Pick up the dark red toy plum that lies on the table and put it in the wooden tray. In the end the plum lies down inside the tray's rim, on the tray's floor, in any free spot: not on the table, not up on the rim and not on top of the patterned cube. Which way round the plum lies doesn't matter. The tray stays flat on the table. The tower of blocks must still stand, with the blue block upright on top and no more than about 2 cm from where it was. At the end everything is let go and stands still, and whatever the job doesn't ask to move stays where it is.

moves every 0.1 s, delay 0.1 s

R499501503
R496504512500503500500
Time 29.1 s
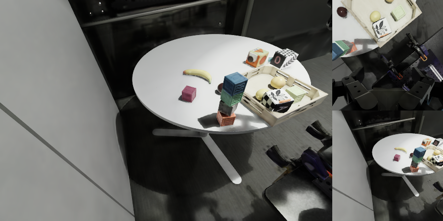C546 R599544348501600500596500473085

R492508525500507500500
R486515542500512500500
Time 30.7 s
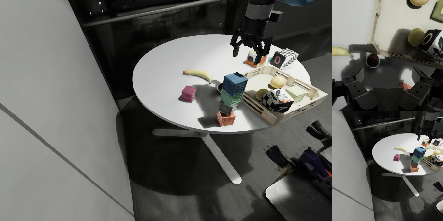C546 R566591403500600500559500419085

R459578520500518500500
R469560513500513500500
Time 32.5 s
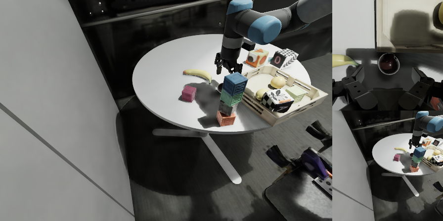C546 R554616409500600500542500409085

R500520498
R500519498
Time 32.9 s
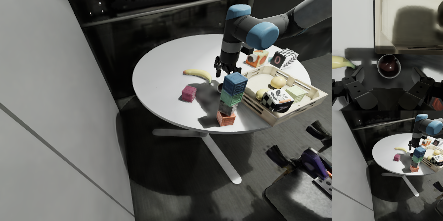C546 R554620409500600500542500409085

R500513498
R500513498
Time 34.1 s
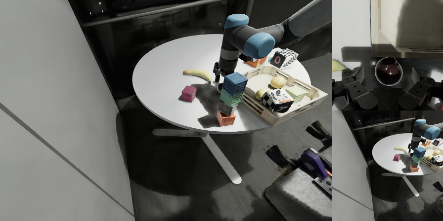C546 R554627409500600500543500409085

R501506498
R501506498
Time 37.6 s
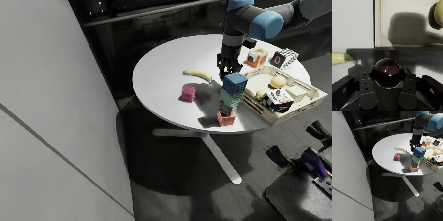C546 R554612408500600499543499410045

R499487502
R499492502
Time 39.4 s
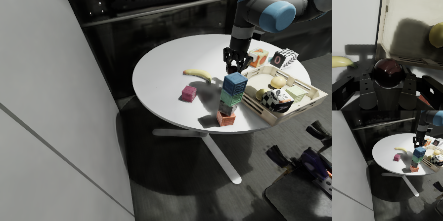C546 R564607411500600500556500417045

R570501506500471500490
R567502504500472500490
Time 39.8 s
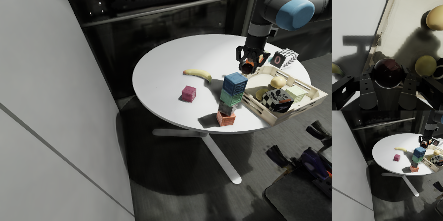C546 R580607413500600500574500433045

R539502499500484500490
R526502499500490500490
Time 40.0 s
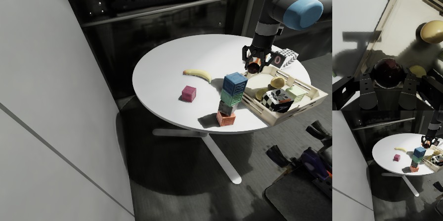C546 R587607413500600500580500440045

R515501498499494500490
R508501499499497500490
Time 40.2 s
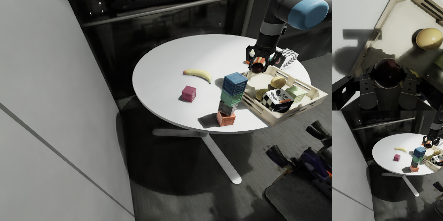C546 R591607413500600500583500445045

R504501499
R503502498
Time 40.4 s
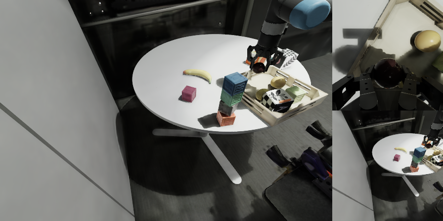C546 R591607413500600500584500446045

R502501499
R502501499
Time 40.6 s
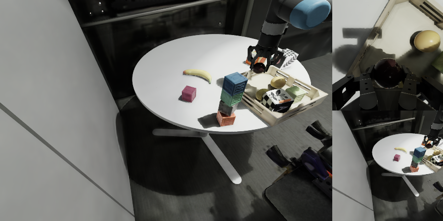C546 R591607413500600500584500446045

hold
hold
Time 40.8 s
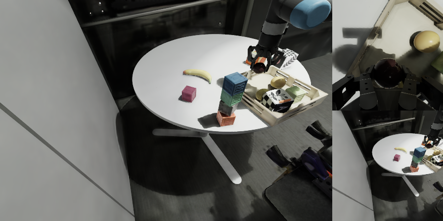C546 R592607413500600500584500446045

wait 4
R500506500
R500512500
R500518500
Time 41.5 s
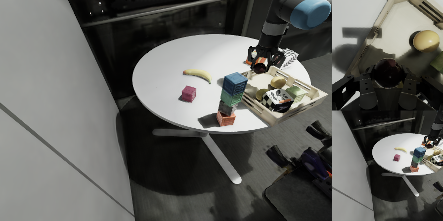C546 R592608413500600499584500446045

R500522500
R500525500
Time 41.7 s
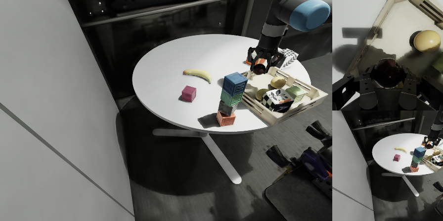C546 R592610413500600500584500446045

R501525500
R501524500
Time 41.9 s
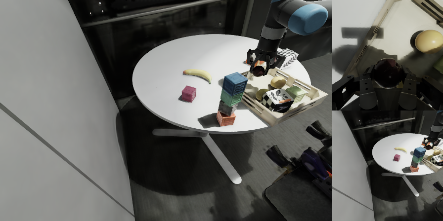C546 R592612412500600500584500446045

R501520500
R501519500
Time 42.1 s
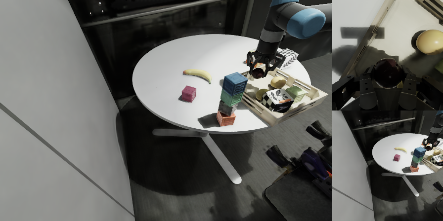C546 R592615412500600500584500446045

R501518500
R500517500
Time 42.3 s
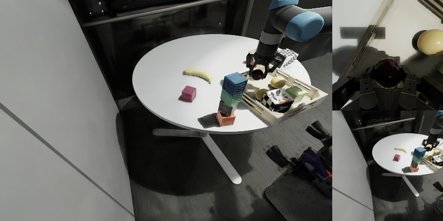C546 R592617412500600500584500446045

R500517500
R500516500
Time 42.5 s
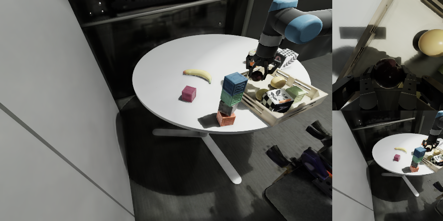C546 R592619412500600500584500446045

R500515499
R501514499
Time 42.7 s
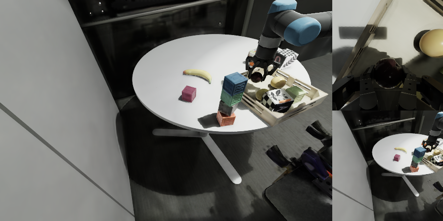C546 R592620412500600500584500446045

R501512499
R501511500
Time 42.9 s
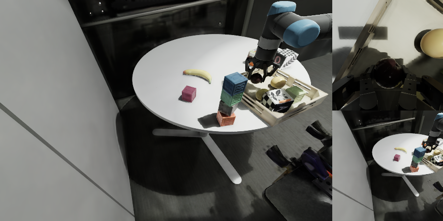C546 R592622412500600500584500446045

R500511500
R500510500
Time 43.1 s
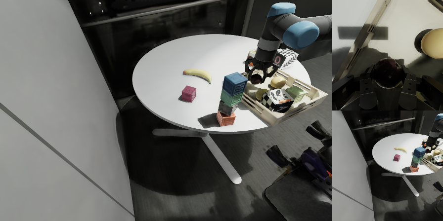C546 R592622412500600500584500446045

R500510500
R500509500
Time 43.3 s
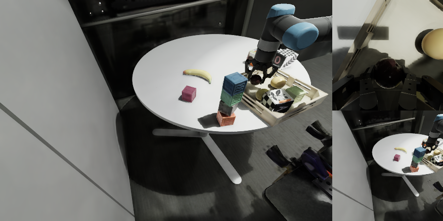C546 R592623412500600500584500446045

R500508500
R500508500
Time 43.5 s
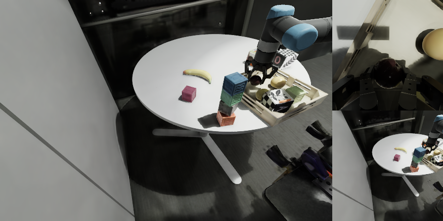C546 R592624412500600500584500446045

R500507500
R500507500
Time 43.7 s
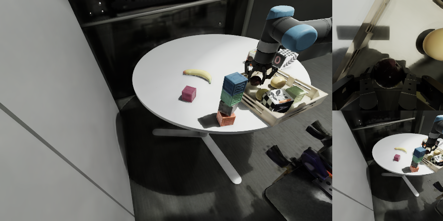C546 R592625412500600500584500446045

R500507500
R500507500
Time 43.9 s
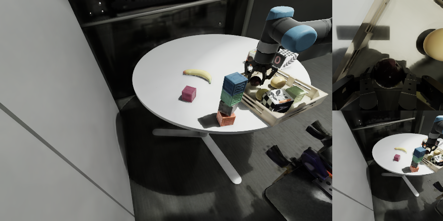C546 R592625412500600500584500446045

R500507500
R501507500
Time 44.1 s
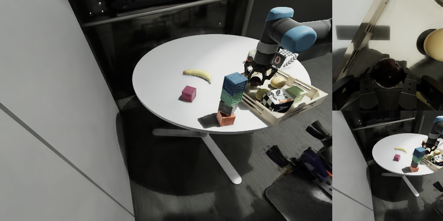C546 R592626412500600500584500446045

R501507500
R501507500
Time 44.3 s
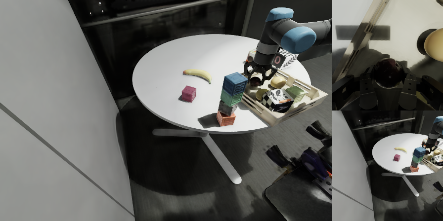C546 R592626412500600500584500446045

R500506500
R500505500
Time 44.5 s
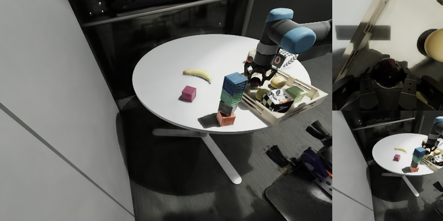C546 R593627412500600500584500446045

R500504500
R500504500
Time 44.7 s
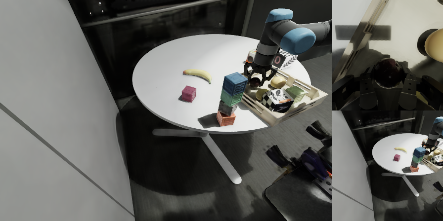C546 R593627412500600500584500446045

R500504500
R500503500
R500502500
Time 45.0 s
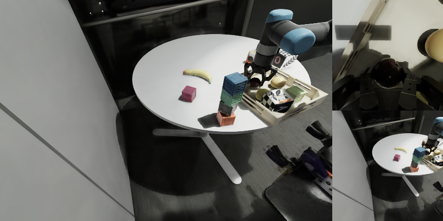C546 R593627412500600500584500446045

hold
hold
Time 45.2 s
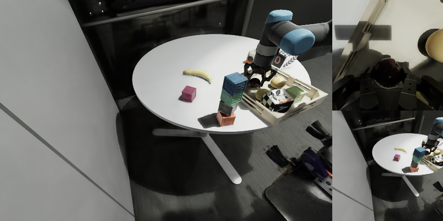C546 R593628412500600499584500446045

hold
hold
R500499500501500500523
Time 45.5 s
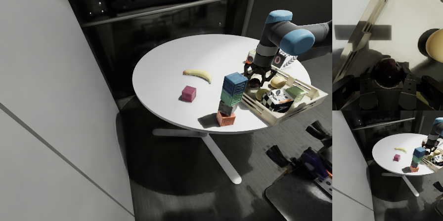C546 R593628412500600499584500446045

R500499500501500500523
R500499500500500500523
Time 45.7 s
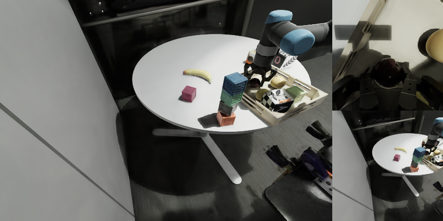C546 R593628412500600500584500446045

R500498500500500500523
R500492500500500500517
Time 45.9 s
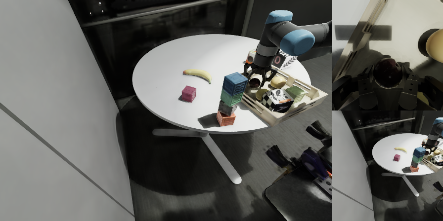C546 R593628412500600500584500446066

R500486500
R500481500
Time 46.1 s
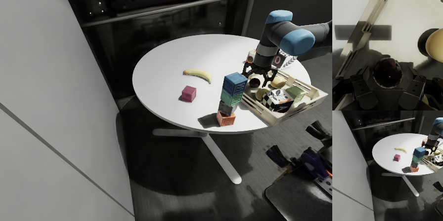C546 R593628412500600500584500446068

R500477501
R500474501
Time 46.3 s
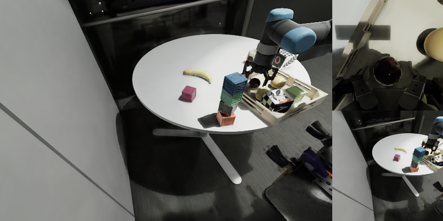C546 R593625412500600499584500446068

R500473502
R500473502
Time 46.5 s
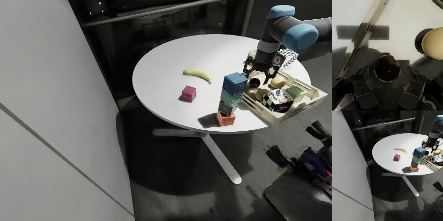C546 R593622412500600499584500446068

R500473502
R500473502
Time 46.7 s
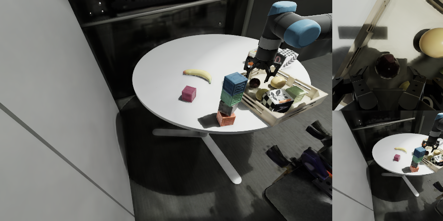C546 R593620412500600499584500446068

R500473501
R500473501
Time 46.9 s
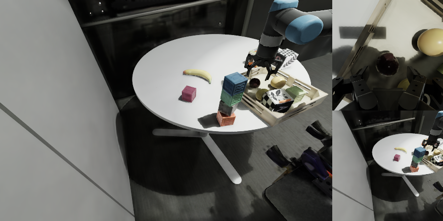C546 R593617412500600499584500446068

R500472501
R500472502
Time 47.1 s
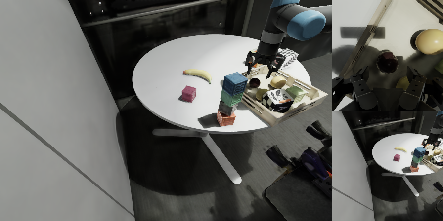C546 R593615412500600499584500446068

R500473502
R500479502
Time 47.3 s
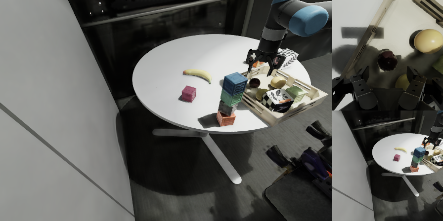C546 R593612412500600499584500446068

R500485502
R500490501
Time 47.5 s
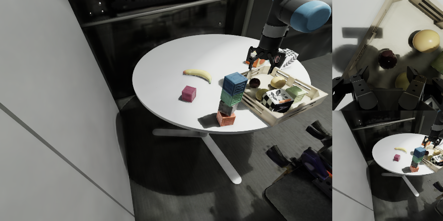C546 R593609412500600499584500446068

R500494501
R500496501
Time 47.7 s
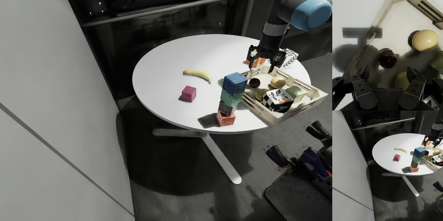C546 R593608412500600499584500446068

R500498501
hold
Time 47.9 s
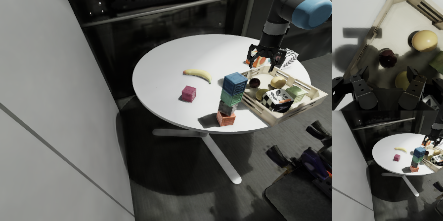C546 R593607412500600500584500446068

hold
hold
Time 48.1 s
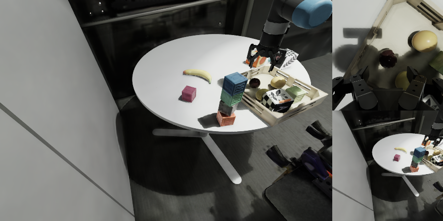C546 R593607412500600500584500446068

hold
hold
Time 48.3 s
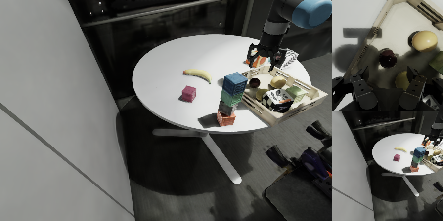C546 R593607412500600500584500446068

hold
hold
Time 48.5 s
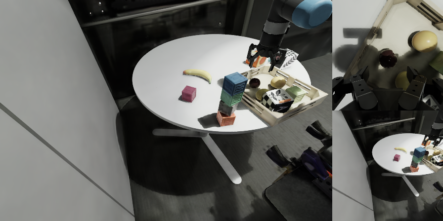C546 R593607412500600500584500446068

hold
hold
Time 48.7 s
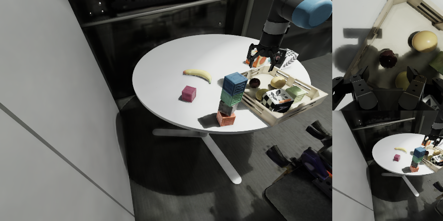C546 R593607412500600500584500446068

hold
hold
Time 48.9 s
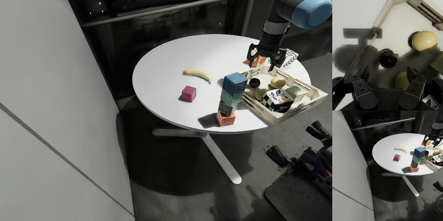C546 R593607412500600500584500446068

hold
hold
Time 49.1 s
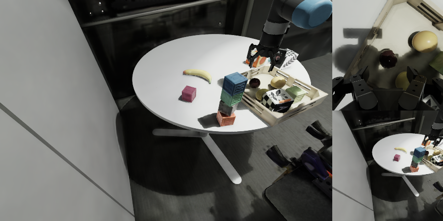C546 R593607412500600500584500446068

done
